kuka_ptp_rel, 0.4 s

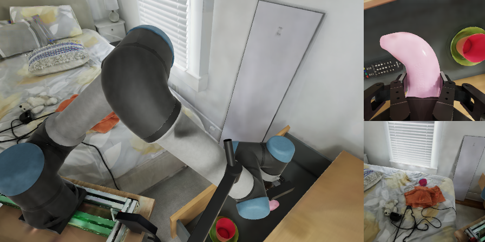R joints -260 -40 88 -138 -88 63, 260 -654 38, 3 0 -100, -60 80 -1, 48. Camera -171 -470 752, 72 19 -67, 25 -97 0

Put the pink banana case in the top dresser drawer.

PTP_REL {A1 0.14, A2 7.39, A3 -2.30, A4 -5.09, A5 0.00, A6 0.14}
GRIP(8.3)
